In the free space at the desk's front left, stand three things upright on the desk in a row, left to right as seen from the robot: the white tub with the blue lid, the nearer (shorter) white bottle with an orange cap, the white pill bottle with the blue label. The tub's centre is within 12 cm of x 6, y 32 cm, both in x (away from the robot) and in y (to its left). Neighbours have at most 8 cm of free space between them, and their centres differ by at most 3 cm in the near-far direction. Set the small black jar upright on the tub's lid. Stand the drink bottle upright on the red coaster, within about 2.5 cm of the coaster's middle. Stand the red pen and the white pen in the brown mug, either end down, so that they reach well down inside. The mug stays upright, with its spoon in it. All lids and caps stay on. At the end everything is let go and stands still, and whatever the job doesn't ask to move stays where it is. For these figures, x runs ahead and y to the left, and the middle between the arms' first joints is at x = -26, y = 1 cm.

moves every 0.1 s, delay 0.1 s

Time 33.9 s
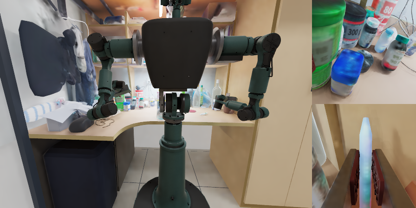C512 R673547520567520571572501431009e634542397 L433533520508536593595468505086e433539387

hold
R500500500500500500515
R500500500500500500515
R500500500500500500508
hold
hold
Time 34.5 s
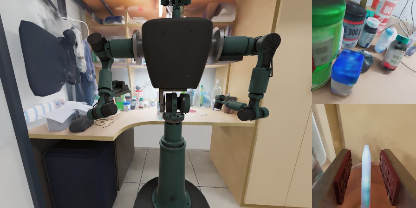C512 R673547520567520571572501431024e634542397 L433533520508536593595468505086e433539387

hold
R490491496
R481483491
R477474501500500501540
R476469513500500501540
R478470523500500500540
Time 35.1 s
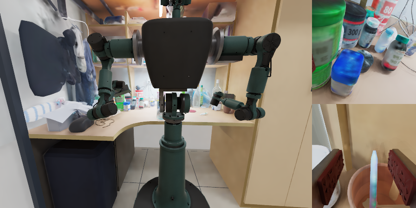C512 R664537521567521571573500431057e629543400 L433533520508536593595468505086e433539387

R481471529500500500529
R490483518501500500512
R497495505
hold
hold
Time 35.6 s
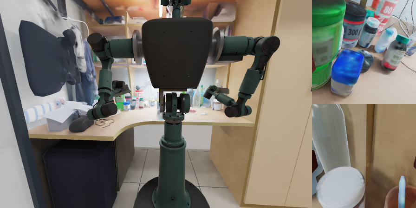C512 R659529529567520572573501432086e624543412 L433533520508536593595468505086e433539387

R494507504499500503500e501499506
R481525514497501508500e505498519
R469542521494503511500e509494533
R470549517491506511500e511491540
R480545509491509507500e512489541
R495533501493511502500e510488535
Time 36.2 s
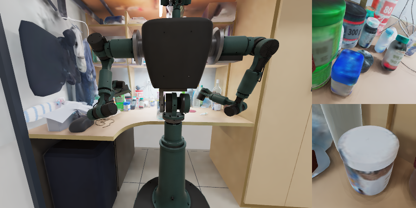C512 R646551535568540561566504425086e628540424 L433533520508536593595468505086e433539387

R502518498495509499500e506491523
R502505499498504499500e502496510
hold
hold
hold
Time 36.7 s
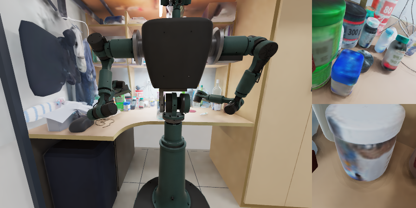C512 R647555535573542554560500420086e630537432 L433533520508536593595468505086e433539387

hold
R501501501
R502501502
R502501502
R502501501
R502501501
R502501501
R501501501
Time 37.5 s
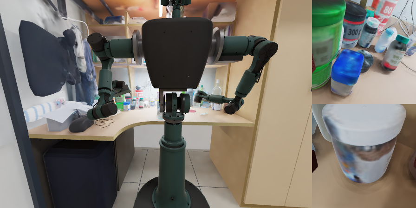C512 R648556535573542554559500420086e631537433 L433533520508536593595468505086e433539387

R502502502
R502502502
R502501501
R502501501
R502501502
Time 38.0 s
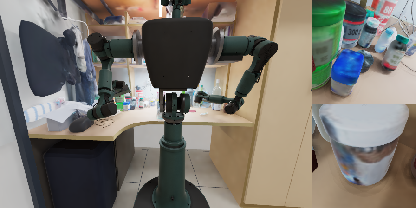C512 R649557536573542554559500420086e631537433 L433533520508536593595468505086e433539387

R502501502
R502501501
R502501501
R502501501
R502501501
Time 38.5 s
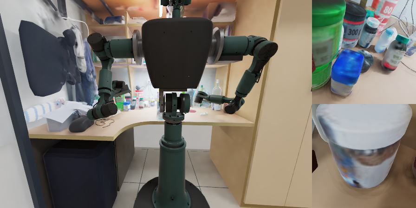C512 R650557537573542554559500420086e631537433 L433533520508536593595468505086e433539387

R502501502
R502501502
R502501502
R501501501
R502501501
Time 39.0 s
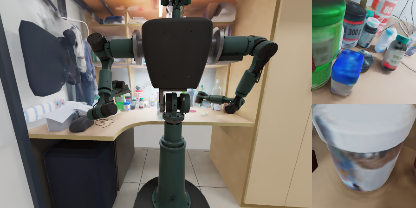C512 R651558537573542554559500420086e632537434 L433533520508536593595468505086e433539387

R502502501
R502502502
R502501502
R502501501
R502501501
